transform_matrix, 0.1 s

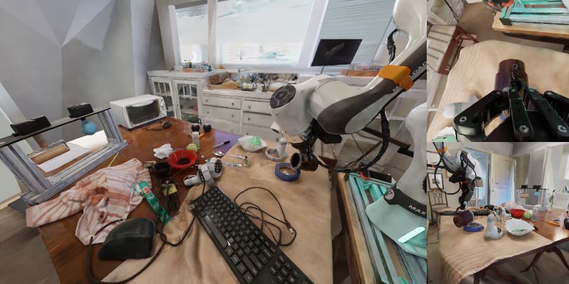R 288 -65 146, -35 -54 -77, -33 84 -43, 9. Camera 360 544 498, 46 -73 -51, -85 -52 -2
matrix: -0.874 -0.334 -0.353 0.288 -0.102 0.837 -0.538 -0.065 0.475 -0.434 -0.765 0.146; gripper: 0.009

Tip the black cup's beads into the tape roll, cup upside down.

matrix: -0.788 -0.541 -0.294 0.302 -0.322 0.769 -0.552 -0.086 0.524 -0.340 -0.781 0.153; gripper: 0.000
